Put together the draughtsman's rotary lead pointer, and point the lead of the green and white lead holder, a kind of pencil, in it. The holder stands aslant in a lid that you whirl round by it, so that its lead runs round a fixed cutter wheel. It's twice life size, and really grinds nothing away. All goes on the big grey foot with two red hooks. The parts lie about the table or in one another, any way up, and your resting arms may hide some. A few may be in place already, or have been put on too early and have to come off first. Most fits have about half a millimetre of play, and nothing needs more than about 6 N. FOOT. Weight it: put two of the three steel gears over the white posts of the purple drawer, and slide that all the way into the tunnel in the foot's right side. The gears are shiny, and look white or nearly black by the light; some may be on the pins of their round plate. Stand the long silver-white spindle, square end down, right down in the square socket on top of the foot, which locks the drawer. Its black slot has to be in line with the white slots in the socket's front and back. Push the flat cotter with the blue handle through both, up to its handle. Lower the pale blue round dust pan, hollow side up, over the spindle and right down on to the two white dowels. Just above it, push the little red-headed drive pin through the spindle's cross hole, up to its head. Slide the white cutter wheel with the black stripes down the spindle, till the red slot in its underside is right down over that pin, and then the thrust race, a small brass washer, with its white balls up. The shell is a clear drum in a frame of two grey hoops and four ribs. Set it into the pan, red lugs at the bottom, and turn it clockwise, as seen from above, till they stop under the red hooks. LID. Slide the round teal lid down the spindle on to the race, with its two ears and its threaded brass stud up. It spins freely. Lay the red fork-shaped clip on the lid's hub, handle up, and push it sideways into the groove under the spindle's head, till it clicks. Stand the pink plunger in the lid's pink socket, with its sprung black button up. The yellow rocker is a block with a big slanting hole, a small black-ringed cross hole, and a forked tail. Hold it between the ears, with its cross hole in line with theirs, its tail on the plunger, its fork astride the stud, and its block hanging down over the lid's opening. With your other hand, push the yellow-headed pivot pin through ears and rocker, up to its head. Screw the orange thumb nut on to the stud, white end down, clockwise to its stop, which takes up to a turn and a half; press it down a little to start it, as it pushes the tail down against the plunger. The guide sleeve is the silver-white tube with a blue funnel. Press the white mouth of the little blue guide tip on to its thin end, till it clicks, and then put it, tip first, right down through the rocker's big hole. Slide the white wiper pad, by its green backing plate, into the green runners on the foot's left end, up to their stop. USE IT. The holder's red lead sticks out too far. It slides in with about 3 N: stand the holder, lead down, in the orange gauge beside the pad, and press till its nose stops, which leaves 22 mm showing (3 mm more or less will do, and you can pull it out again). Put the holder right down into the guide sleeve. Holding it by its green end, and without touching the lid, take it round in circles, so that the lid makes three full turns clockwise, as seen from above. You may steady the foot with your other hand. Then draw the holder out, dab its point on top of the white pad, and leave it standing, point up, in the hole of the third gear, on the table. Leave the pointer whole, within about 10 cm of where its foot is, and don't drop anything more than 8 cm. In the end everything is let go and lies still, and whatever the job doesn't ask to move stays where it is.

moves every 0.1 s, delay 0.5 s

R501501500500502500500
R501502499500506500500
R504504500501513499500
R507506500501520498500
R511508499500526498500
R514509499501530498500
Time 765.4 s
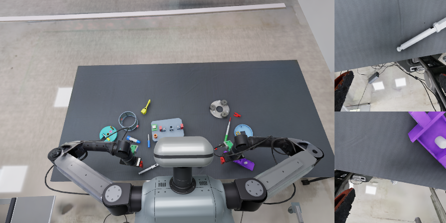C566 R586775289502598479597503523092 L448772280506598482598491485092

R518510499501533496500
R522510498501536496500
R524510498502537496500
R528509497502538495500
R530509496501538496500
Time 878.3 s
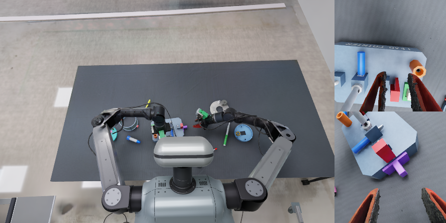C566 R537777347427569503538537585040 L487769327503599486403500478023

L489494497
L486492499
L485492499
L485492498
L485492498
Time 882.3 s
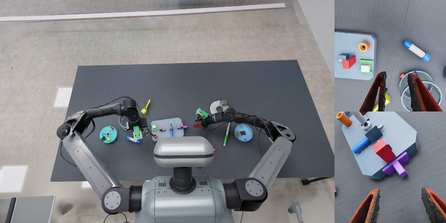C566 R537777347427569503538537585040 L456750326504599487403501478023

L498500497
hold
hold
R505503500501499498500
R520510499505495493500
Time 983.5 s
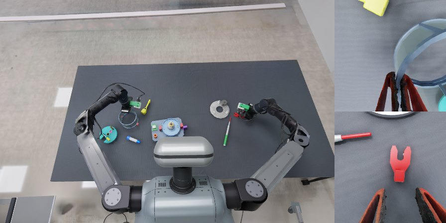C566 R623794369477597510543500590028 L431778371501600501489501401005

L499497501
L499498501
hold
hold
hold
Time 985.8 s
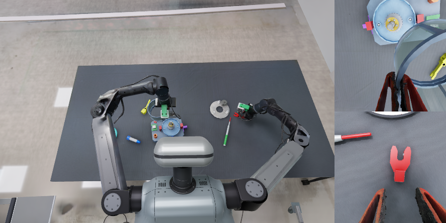C566 R622794369477597510543500590028 L498734352509600500401509510005

L505499493500505502496
L502500498
hold
hold
hold
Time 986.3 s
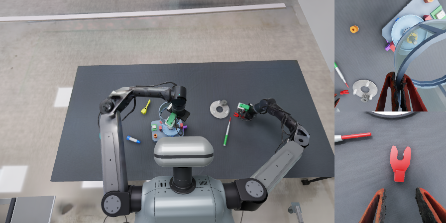C566 R622794369477597510543500590028 L511726336502600501418501557005

L501509503
L500530506
L500557507
L500576502
L500578496
L500566492
L500542493500499499496
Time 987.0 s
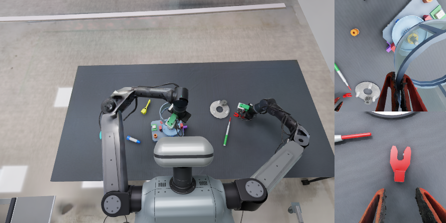C566 R622794369477597510543500590028 L512726336500600501420500559005

L500517497
L500503501
L500500501
hold
hold
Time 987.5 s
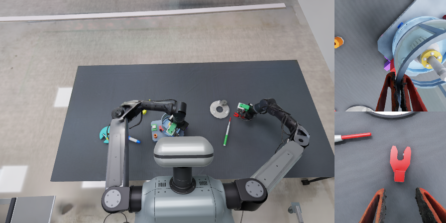C566 R622794369477597510543500590028 L512762336500600500420500560005

L501501501
L501502500
L502502500
L502503499500500501496
L503504499
L502504499
L502503499
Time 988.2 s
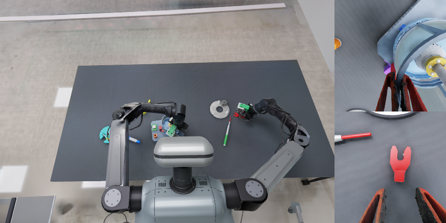C566 R622794369477597510543500590028 L512764335501600501420500560005

L502503499
L502504499
L501505499
L501505500
L501504500
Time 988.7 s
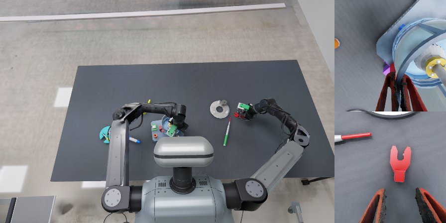C566 R622794369477597510543500590028 L512765336500600501420499559005

L501503500
L501503500
L501503500
hold
hold
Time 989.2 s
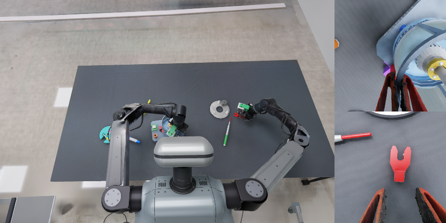C566 R622794369477597510543500590028 L512766336500600501419499559005

hold
hold
L500501500
L500502500
L500503500
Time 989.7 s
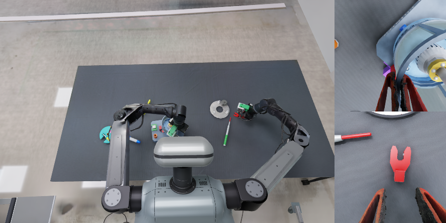C566 R622794369477597510543500590028 L512767336500600501419500559005

L500503499
L500503499
L500501500
L500501500
L500502500
L500503500
L500503500
L500503500
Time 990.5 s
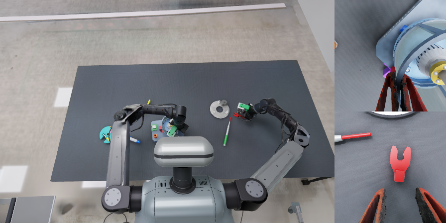C566 R622794369477597510543500590028 L512768336500600501419499559005

L500503501
L500502501
hold
hold
hold
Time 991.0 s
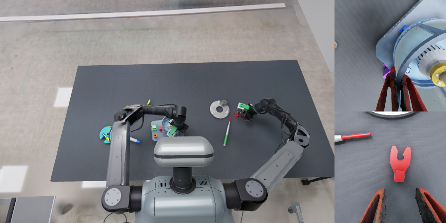C566 R622794369477597510543500590028 L512769336500600501419499559005

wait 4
L499500499500505500496
L497500497500510501496
L498500497500508500496
L498500496500508500496
L497500495500510500496
L497500496500509499496
L497500496500508499496
L497500497500508499496
L497500497500507500496
L498500497500506500496
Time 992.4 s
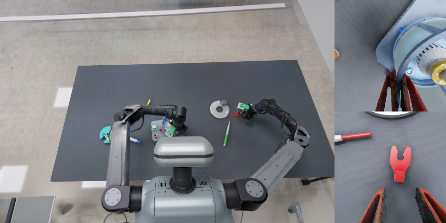C566 R622794369477597510543500590028 L511769334499600501428498569005

L498500497500506499496
L498500498500506499496
L497500498500506500496
L498500498500506500496
L498500498500506500496
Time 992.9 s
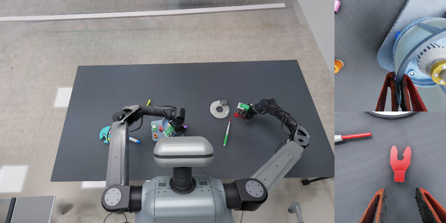C566 R622794369477597510543500590028 L510769333499600501438498578005

L498500498500504499496
L498500498500504499496
L498500498500505500496
L498500498500505500496
L498500498500506499496
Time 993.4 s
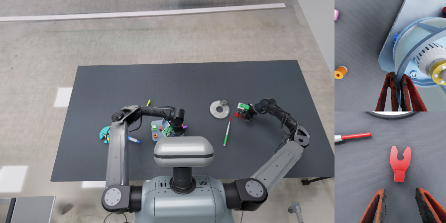C566 R622794369477597510543500590028 L509769332499600501446499584005

L497500498500506499496
L498500498500504499496
hold
hold
hold
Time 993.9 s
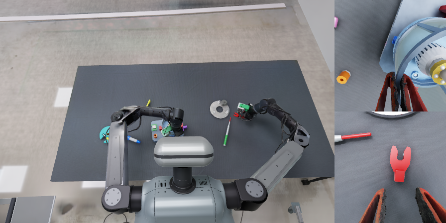C566 R622794369477597510543500590028 L508769332499600501453498588005

hold
hold
hold
hold
hold
hold
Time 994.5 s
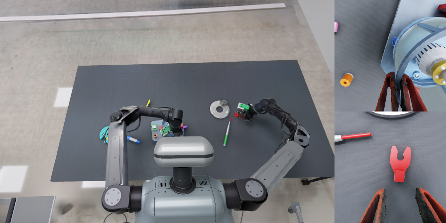C566 R622794369477597510543500590028 L508769331500600501457499590005

hold
L500500500500500501514
L500500500500500501510
L501500499499499500506
L501499498
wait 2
L501489500
L500479500
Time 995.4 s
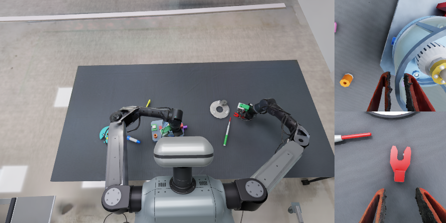C566 R622794369477597510543500590028 L508769332500600502458498591014

L500468502501500500514
L501465500501500500514
L502478499501500500507
L502493499
L501501497
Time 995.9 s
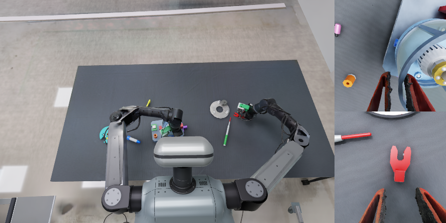C566 R622794369477597510543500590028 L507769331500600500458500591014

L501501497
L501500497
L501500498
hold
hold
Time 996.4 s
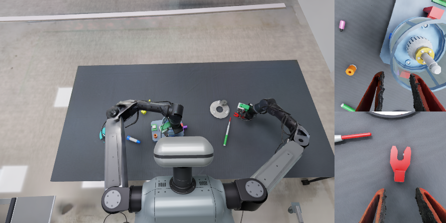C566 R622794369477597510543500590028 L507757332499600502456498590027

L498500501499497499500
L495500502500493499500
L491499504500490500500
L487499506500487500500
L483498507500484500500
L481498507501482500500
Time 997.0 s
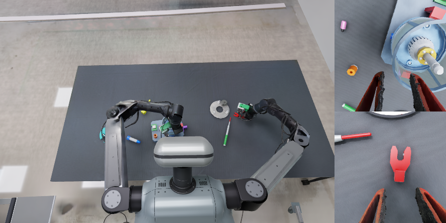C566 R622794369477597510543500590028 L507757332499600502456498590027

L479498508501479499500
L478497508501477499500
L475496509501475500500
L474496509501473499500
L472496508500472499500
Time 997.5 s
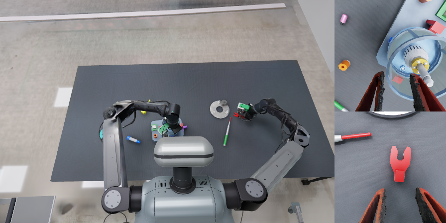C566 R622794369477597510543500590028 L504757332500600501440499580027

L471496508500471499500
L470495508501470499500
L470495506501469499500
L469495505501469499500
L469495504500469499500
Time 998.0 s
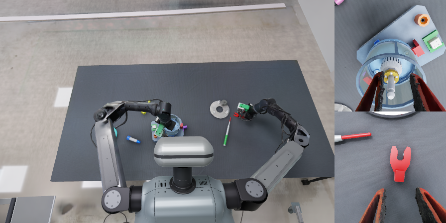C566 R622794369477597510543500590028 L493756335501600501410500543027

L469495503500468499500
L470495502501468499500
L470495501501469498500
L471495500500470498500
L471495500500470498500
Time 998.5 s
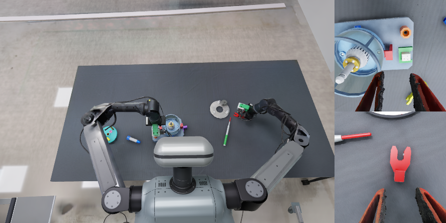C566 R622794369477597510543500590028 L479754336501600502401502488027

L473496499500472499500
L475496498500473499500
L476496497501475499500
L478496497501476499500
L480496498500478498500
